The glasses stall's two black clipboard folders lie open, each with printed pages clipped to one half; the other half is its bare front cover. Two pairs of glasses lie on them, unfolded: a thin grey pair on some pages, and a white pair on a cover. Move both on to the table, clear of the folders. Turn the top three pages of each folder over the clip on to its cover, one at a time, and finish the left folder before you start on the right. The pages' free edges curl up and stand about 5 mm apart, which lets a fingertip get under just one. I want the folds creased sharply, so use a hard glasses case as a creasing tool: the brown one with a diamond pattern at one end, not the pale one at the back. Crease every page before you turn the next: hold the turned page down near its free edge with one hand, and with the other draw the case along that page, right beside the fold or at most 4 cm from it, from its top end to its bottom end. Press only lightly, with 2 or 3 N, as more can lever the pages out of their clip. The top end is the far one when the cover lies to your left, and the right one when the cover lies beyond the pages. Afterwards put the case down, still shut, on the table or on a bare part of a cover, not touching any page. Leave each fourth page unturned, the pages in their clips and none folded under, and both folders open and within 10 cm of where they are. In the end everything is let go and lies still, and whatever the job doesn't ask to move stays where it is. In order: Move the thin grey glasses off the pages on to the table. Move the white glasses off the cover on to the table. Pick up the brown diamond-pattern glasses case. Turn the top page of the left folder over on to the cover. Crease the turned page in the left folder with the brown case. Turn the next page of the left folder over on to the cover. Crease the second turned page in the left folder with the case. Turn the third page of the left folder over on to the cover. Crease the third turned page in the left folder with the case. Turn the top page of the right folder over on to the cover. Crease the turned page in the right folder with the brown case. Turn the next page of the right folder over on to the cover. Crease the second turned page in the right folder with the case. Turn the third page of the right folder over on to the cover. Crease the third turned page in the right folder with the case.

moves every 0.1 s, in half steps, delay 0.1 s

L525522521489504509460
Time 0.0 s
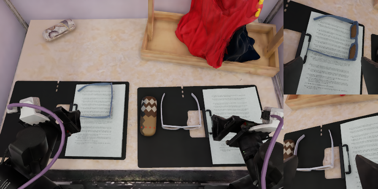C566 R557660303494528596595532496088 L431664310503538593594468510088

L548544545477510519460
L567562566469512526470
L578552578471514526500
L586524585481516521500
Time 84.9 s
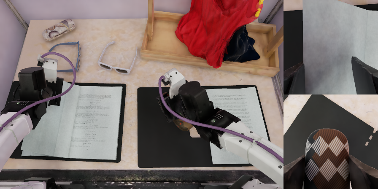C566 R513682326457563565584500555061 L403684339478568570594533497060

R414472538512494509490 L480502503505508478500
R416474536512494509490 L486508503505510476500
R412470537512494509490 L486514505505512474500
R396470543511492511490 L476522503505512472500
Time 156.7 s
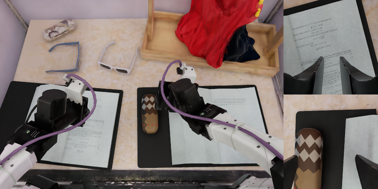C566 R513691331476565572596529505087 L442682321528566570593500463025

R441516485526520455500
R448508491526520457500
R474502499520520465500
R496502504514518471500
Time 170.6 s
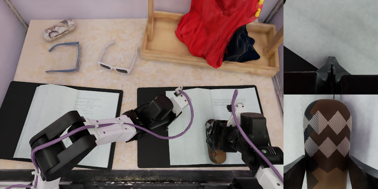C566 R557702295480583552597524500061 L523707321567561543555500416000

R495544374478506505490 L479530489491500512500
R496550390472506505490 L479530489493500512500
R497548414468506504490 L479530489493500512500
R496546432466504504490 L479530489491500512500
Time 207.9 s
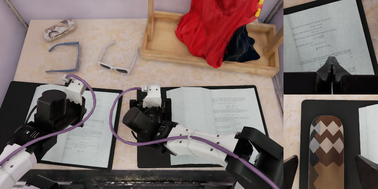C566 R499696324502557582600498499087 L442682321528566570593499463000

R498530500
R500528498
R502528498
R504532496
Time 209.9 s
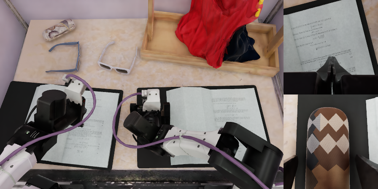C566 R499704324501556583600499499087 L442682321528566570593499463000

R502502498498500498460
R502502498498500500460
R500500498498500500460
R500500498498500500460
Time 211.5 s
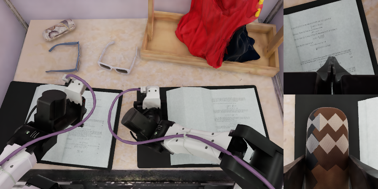C566 R500697323504560580600495498061 L442682321528566570593499463000

R521420513505498510490 L560510499500514500500
R539428514503498510490 L586514499500518500500
R561440521503498512490 L598510501502520498500
R581460524503498512490 L596498511506516496500
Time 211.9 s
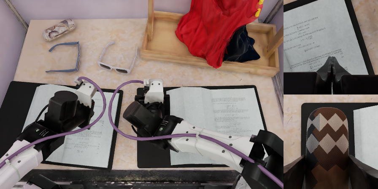C566 R502688324502560580600500498061 L450686319533569565589500455000

R587478523501494512490 L597488519510514493500
R581480526503492514490 L601484521510514493500
R568472532507490518490 L603486519511514491500
R562466535511488521490 L603488517510514493500
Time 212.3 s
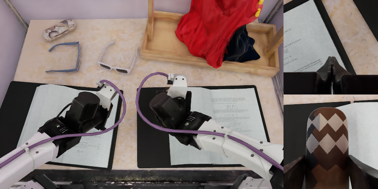C566 R520689326504565576600502494061 L464690318539570560584500445000

R560466537511488521490 L603488515509514490500
R560466539513486519490 L605488514509514490500
R560466539513486519490 L607488514509516490500
R560468539513484519490 L608490512509516490500
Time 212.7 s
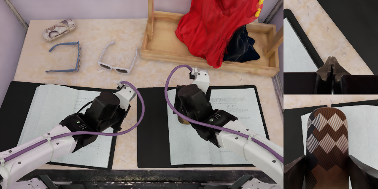C566 R534689328500568574599509491061 L478692319545569556578500437000

R562466539515484517490 L608490512506518492500
R560466541515482517490 L608492510506518492500
R560466541517482515490 L608492510506518492500
R562464543517480515490 L610494504506520492500
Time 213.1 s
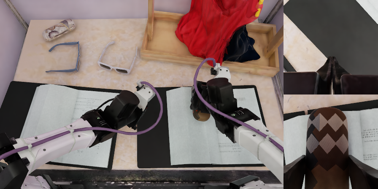C566 R548691331496570571598517488061 L492694320550569552572500430000

R562464543519480515490 L608496502504522492500
R546478548519480511490 L610496500504524492500
R525490553522478507490 L610496500504524494500
R511500561522478503490 L610496496504526494500
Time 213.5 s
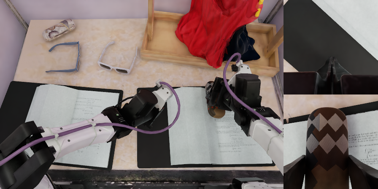C566 R561692333492571570596524486061 L507696321555568548566500425000

R501508562524480501490 L606508494504526494500
R499510564526484499490 L595520491502526496500
R497502560528486497490 L575522490502522496500
R495488548528488497490 L547528490502516496500
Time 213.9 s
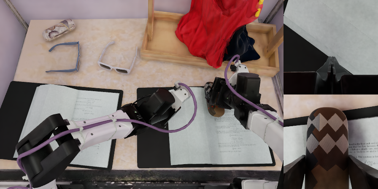C566 R562699337487572568596526490061 L520700321560568543558500419000

R496482534524488497490 L528524491504510494500
R497478526520488497490 L518520495504508492500
R497478526518490497490 L514518493504506494500
R497476524518490497490 L507526488502506498500
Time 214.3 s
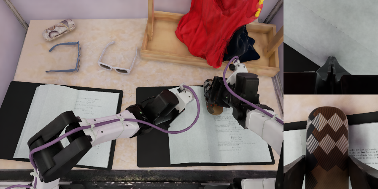C566 R562700339487570570596526492061 L524704322562566542556500417000

R497476524518490497490 L503532486500506500500
R497478524518492499490 L499536486
R499480520514494499490 L497540486498506502500
R501484516512498499490 L497538486498506502500
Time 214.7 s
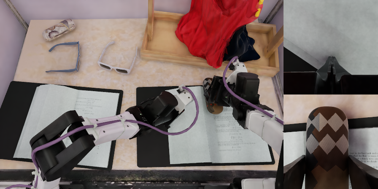C566 R561699341484567573596526496061 L524706322563565542556500417000

R501488512508500498490 L497536484498506502500
R502492506 L495538482498506504500
L493538480496506506500
L491538479496506506500
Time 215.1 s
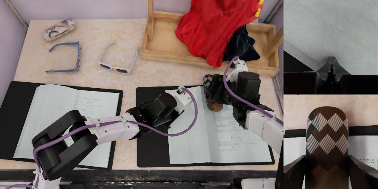C566 R561697343484564575597526499061 L525707322565563543556500417000

L489538477496506508500
L487538477493506510500
L487538475493506510500
L487538475493506510500
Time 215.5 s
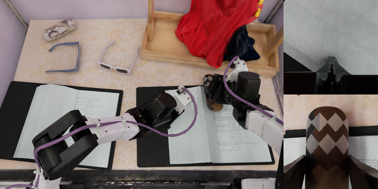C566 R561697343484564575597526499061 L525707323566562543556500417000

L487538477493506510500
L485536481493504510500
L483538481491504512500
L483538481491502512500
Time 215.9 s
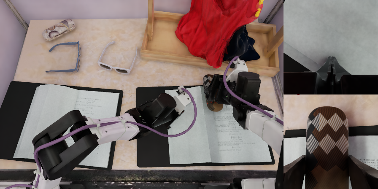C566 R561697343484564575597526499061 L525707323566561543555500416000

R500510500 L483538481491502512500
R500522502 L483536481491504512500
R498530504498498500490 L483536483491502512500
R495534510 L483536481491502512500
R493538510 L483536481491502512500
R492540506 L483536483491502512500
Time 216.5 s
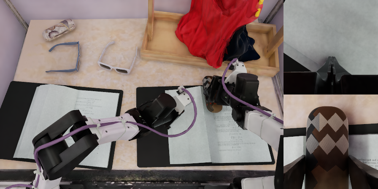C566 R561700343484564575597526498061 L525707323566561543555500416000

R492542492 L483536481491502512500
R491540479 L483536481491502512500
R492540462492498502490 L483538481491502512500
R491540447488498501490 L483538481491502512500
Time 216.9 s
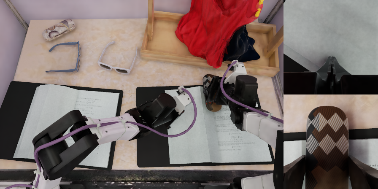C566 R562701344485560579597525500061 L525707323566561544555500416000

R490540427484500501490 L483536481491502512500
R489540409478500503490 L483536481491502512500
R487546401476498503490 L483536481491502512500
R483552399474498503490 L483536481491502512500
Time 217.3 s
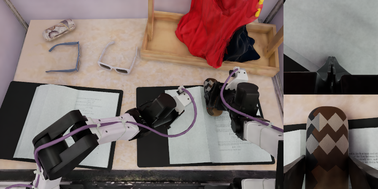C566 R562701338486558580597524499061 L525707323566561544555500416000

R483560399474498505490 L483538481491502512500
R482566395474498505490 L483536481491502512500
R480570391466496506490 L483536481491502512500
R478572385456494506490 L483538481491502512500
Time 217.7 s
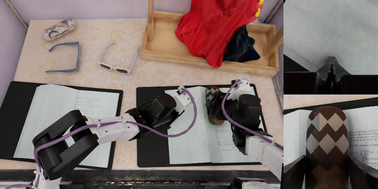C566 R562701330488556582597524497061 L525707323566561543555500416000

R476576379446490507490 L483538481491502512500
R475580368438488507490 L483538481491502512500
R471578360431484508490 L481536481491502512500
R473576374438484507490 L481536481491502512500
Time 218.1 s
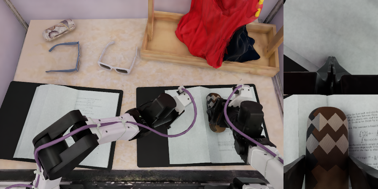C566 R562701322489561579597524496061 L526707323567561543555500416000

R471570368433482508490 L481538481491502512500
R469562360429480508490 L481538481491502512500
R471560370433482508490 L481538481491502512500
R467554360431480510490 L481538481491502512500
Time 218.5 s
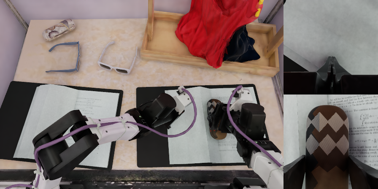C566 R562701316487568573597523496061 L526707323567561543555500416000

R467550358429480510490 L481538481491502512500
R468550346425478510490 L481538481491502512500
R469548362433480510490 L481538481491502512500
R471552360431480510490 L481536481491502512500
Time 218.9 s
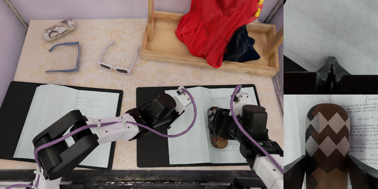C566 R561701308485576563598522496061 L526707323567560543554500416000

R474556354429482512490 L481538481491502514500
R475554362433484512490 L481538481491502514500
R474558354437486513490 L481538481491502514500
R471558362441486511490 L481538483491502514500
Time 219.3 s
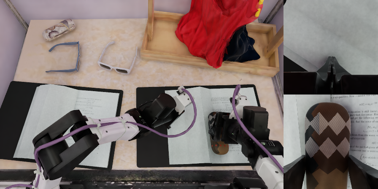C566 R561701303484581557598521498061 L526707323567560543554500416000

R472560352441486511490 L481538483491502514500
R473560364443488511490 L481538483491502514500
R473556364453488512490 L481538483491500514500
R473554360459490510490 L479538483491500514500
